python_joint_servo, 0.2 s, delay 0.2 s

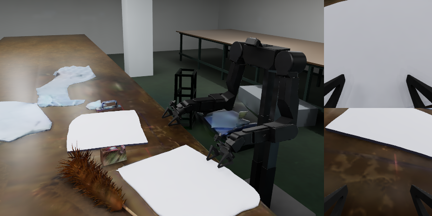R joints -6 10 0 -87 0 1 35, 613 -278 54, 85 -9 -52, -1 -99 16, 99. L joints 5 -8 -1 85 1 -1 -34, 605 263 34, 83 6 -55, -2 -99 -14, 99. Torso joints 0. Base. Camera 1362 1322 787, -38 -86 -34, -91 41 0
right.servo_j([-0.111, 0.168, 0.000, -1.510, -0.006, 0.011, 0.605])
right.gripper.move(0.099)
left.servo_j([0.095, -0.148, -0.010, 1.487, 0.012, -0.020, -0.597])
left.gripper.move(0.099)
torso.move(0.000)
base.move(0.000, 0.000, 0.000)

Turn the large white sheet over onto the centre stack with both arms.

base.move(0.010, 0.017, 0.002)
